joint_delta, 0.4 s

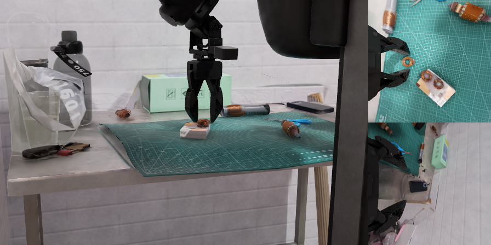R joints 20 -7 -29 -154 18 71 59, 369 -343 179, 78 20 -59, 24 -97 0, 92. L joints -100 27 -133 -96 -6 -7 -49, 407 106 14, -1 0 -100, -20 98 0, 46. Camera -821 527 292, 94 -28 -22, -28 -96 0

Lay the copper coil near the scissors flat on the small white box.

L504496500506499500501501
